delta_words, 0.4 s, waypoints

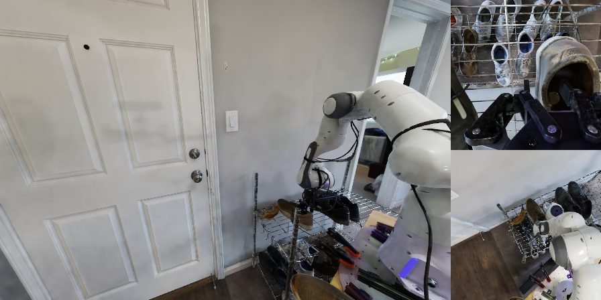R 511 655 773, -3 100 -2, -97 -3 -25, 48. Camera 516, -1 27 96, 100 4 0

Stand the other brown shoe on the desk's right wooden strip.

R left 1 down 26 away 9 tipaway 1 ccw 1 tipleft 1 open 1
